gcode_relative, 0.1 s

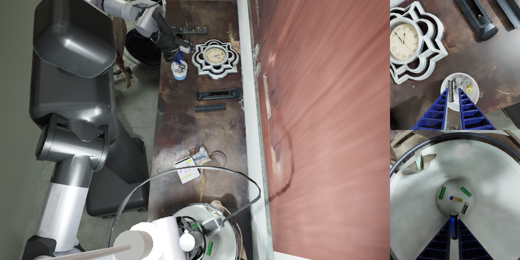R 248 -495 232, 27 2 -96, 29 -96 6, 13. L 336 292 115, 41 -12 -90, -57 -80 -15, 19. Camera 251 -472 1117, 7 37 -93, 98 -19 0

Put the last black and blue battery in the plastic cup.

T1 G91 G1 X1.2 Y1.8 Z5.5 A0.2 B-1.1 C-0.1 S0.0
T2 G91 G1 X0.4 Y-0.4 Z1.7 A0.0 B0.0 C0.0 S18.7
